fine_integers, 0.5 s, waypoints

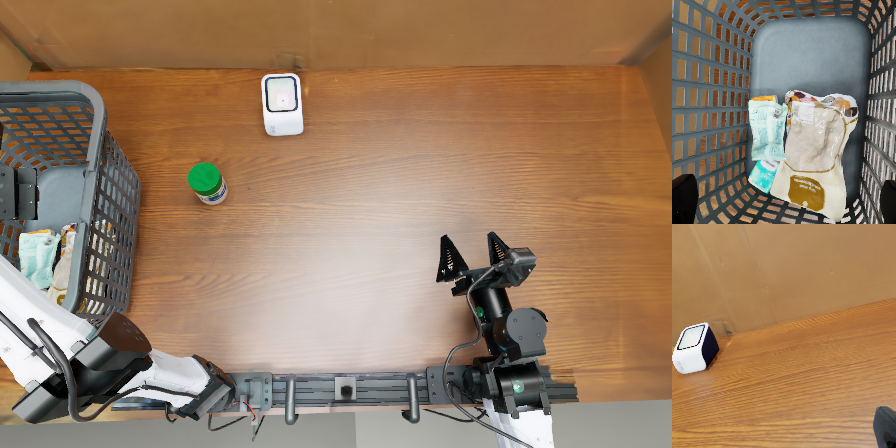R 245 -217 180, 99 16 -6, 13 -93 -33, 99. L 282 495 351, 37 31 -88, 11 -95 -29, 81. Camera 37 40 896, 32 -3 -95, -3 -100 2
24464,-21714,18049,-20546,1873,-18904,9920,28239,49483,35094,-27726,-737,-5572,8140

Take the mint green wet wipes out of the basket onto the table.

24462,-21715,18077,-20538,1871,-18913,9920,25156,59357,16138,-29343,-740,-938,8080
